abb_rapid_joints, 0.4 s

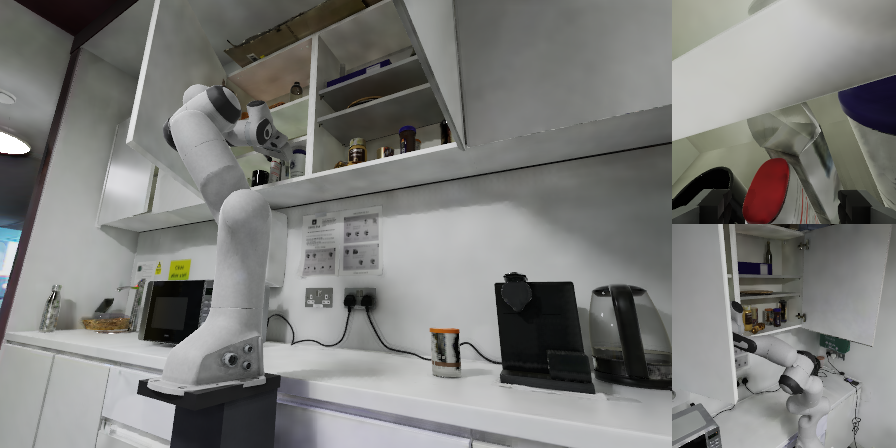R joints -43 -34 59 -92 34 140 65, 480 377 797, 84 35 -42, 18 -90 -39, 61. Camera -517 -570 158, 82 51 25, 52 -85 3
MoveAbsJ [-43.1,-33.6,58.7,-92.0,34.2,140.0,65.2], vmax, fine, tool0;
g_MoveTo 60.9;

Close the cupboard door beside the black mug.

MoveAbsJ [-37.8,-38.0,51.9,-94.9,34.6,137.8,65.6], vmax, fine, tool0;
g_MoveTo 60.6;
